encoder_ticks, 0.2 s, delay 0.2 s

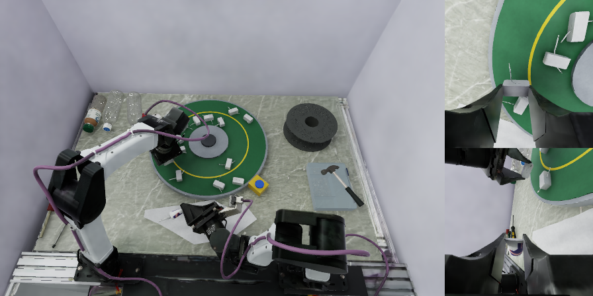R joints 80 102 25 69 48 75, 169 71 115, 84 53 -9, 12 -35 -93, 26. L joints -28 107 82 -53 -26 -60, 356 170 86, 37 29 -88, 58 -81 -2, 38. Camera -104 -44 867, 54 2 -84, 3 -100 0
2963,3211,2333,2833,2594,2904,26,1731,3262,2975,1447,1754,1361,38

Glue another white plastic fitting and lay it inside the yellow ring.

2963,3211,2333,2833,2594,2904,20,1731,3093,2830,1443,1853,1570,0
